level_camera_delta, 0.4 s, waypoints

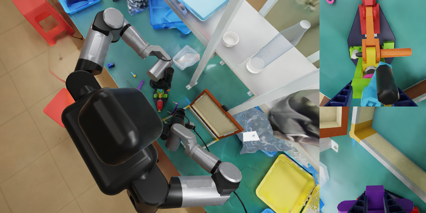R 110 941 191, 20 79 58, -44 60 -67, 22. L 1 906 320, 1 100 1, 99 -1 -11, 46. Camera 1044, 0 97 23, 100 0 0

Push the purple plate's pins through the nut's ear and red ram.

R429483518514455483478 L500500500500500500454
